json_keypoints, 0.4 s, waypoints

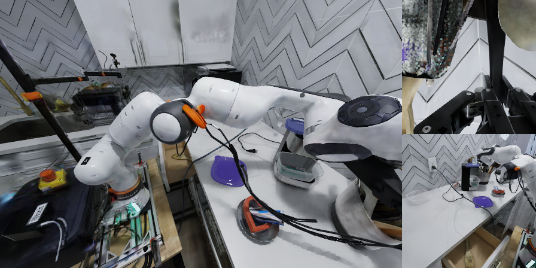R 765 -561 232, 73 -43 -54, 53 85 4, 15. Camera 157 -478 515, 35 74 -57, 90 -44 -2
{"arm": {"points": [677.8, -509.3, 296.0, 755.8, -575.5, 231.0, 774.3, -545.7, 232.3]}}

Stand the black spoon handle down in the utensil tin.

{"arm": {"points": [672.9, -503.9, 289.5, 755.5, -563.5, 225.2, 766.2, -545.9, 225.9]}}
